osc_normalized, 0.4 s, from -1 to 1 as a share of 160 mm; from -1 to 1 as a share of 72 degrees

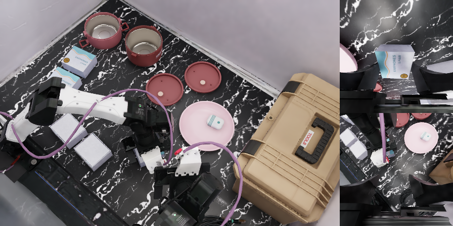R 224 -220 187, 52 61 -59, 71 -69 -8, 92. L 280 -52 39, -9 -27 -96, -89 46 -4, 91. Camera -17 -356 1131, 37 27 -89, 63 -77 3

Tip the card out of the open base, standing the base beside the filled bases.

[0.000, 0.000, 0.000, -0.003, -0.004, 0.003, -1.00, 0.001, -0.003, 0.000, -0.001, 0.000, 0.005, -0.75]
